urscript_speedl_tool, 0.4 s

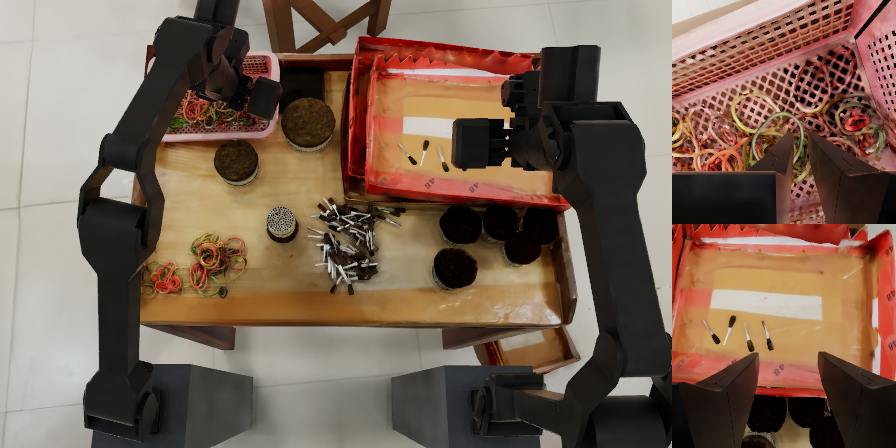R 248 675 330, -1 88 47, 100 0 1, 39. L -167 832 486, 5 97 25, 94 4 -33, 10. Camera 882, 1 95 30, 100 -2 0

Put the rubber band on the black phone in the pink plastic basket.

speedl(in_tool([0.000, 0.000, 0.000, 0.00, 0.00, 0.00]), a=5) # right
rq_move(138) # right
speedl(in_tool([-0.074, -0.032, -0.107, 0.04, 0.09, -0.13]), a=5) # left
rq_move(202) # left
